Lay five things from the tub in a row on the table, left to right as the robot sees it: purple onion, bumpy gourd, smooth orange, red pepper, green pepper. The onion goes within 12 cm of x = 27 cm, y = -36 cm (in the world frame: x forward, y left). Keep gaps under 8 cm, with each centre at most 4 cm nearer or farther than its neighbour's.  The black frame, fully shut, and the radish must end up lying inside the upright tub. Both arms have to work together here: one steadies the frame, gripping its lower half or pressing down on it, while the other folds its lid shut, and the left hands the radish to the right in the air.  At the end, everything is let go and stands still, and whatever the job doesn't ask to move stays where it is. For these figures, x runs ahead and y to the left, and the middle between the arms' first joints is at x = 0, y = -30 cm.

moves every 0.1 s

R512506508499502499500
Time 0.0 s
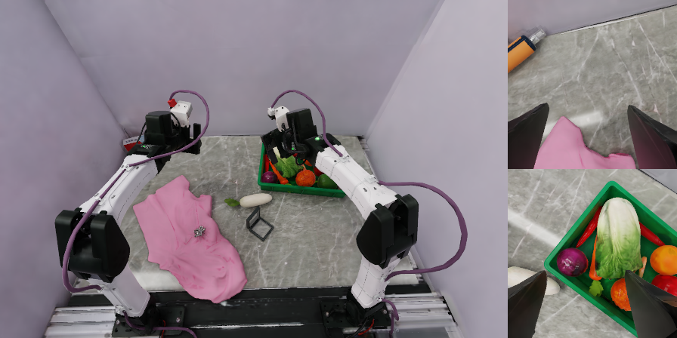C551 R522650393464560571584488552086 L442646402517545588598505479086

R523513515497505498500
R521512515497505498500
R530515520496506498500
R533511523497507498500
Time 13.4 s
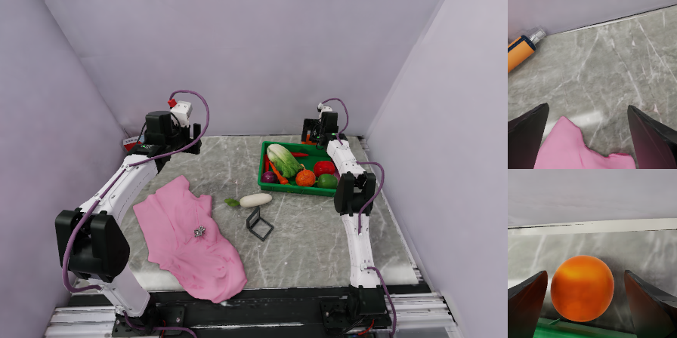C551 R570689451493551586600510502084 L442646402517545588598505479086

R495524498495499500500
R495521496495499500500
R495518496495499500500
R495518496495499500500
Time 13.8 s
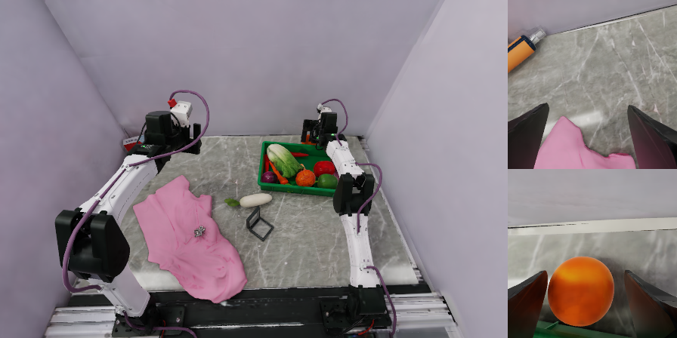C551 R570691452493552585600510502084 L442646402517545588598505479086

R495517496496499500500
R495517496496499500500
R496515496496500500500
R497512497497500500500
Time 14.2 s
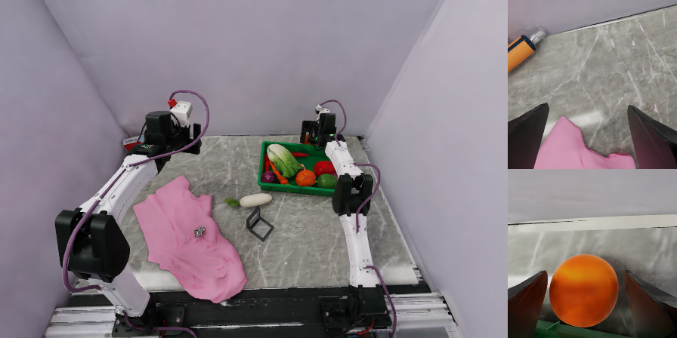C551 R568693452492553584599510503084 L442646402517545588598505479086

R499511497
R501505498
R502500500
R502499499
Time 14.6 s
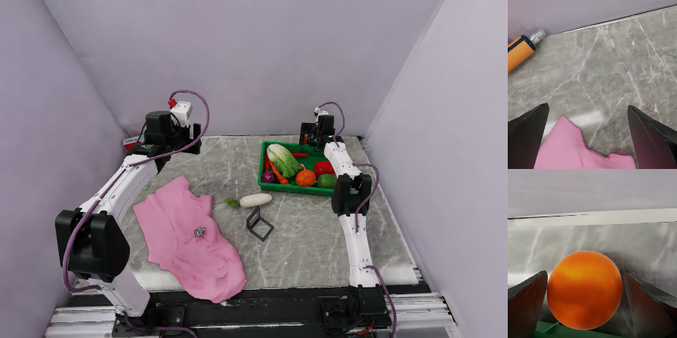C551 R568695451492555583599510503084 L442646402517545588598505479086

R502499499
R502499499
R502498498
R502498498
R502499498
R502498498
R502498498
R502498498
R501499498499500500494
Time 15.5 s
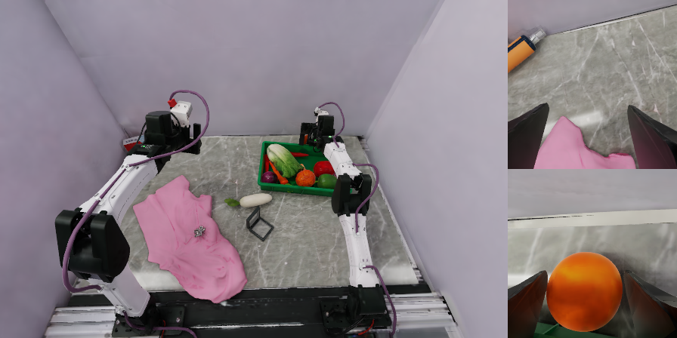C551 R568695451492554584599510503084 L442646402517545588598505479086

R501499498499500500494
R500499498499500500487
R500499498499500500487
R500499499500500500487
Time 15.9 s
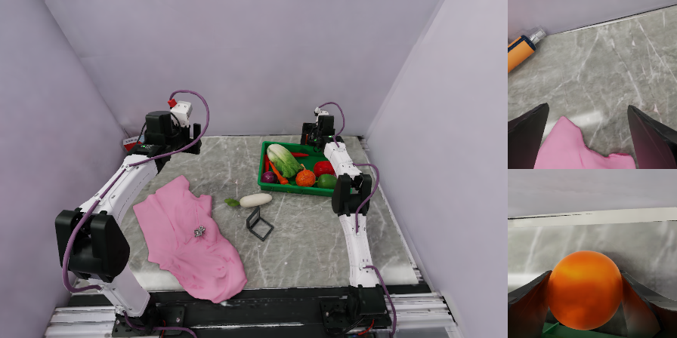C551 R568695451493555583599510502071 L442646402517545588598505479086

R500499500500499500487
R500498500500499500487
R499499501501499500487
R498498501501499500487
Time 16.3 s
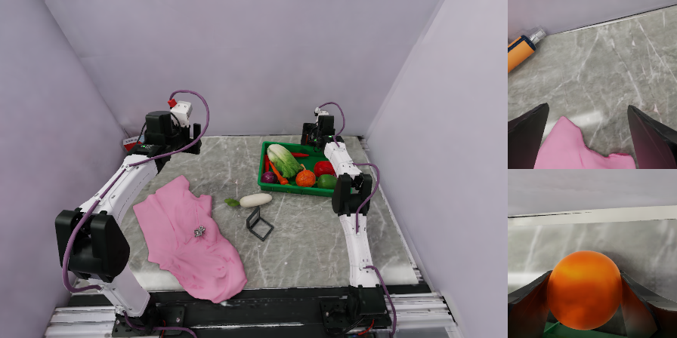C551 R568695451493555583599510502069 L442646402517545588598505479086

R499499501501499500494
R499498501501499500494
R499499501501499500494
R499499501501499500504
R499499501
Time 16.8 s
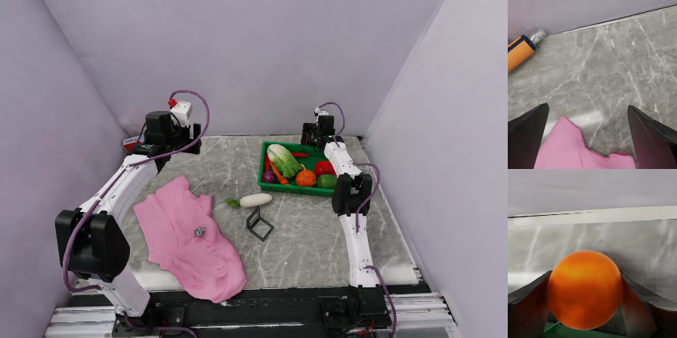C551 R568695451493555583599510502069 L442646402517545588598505479086

hold
hold
hold
R500493502503500500490
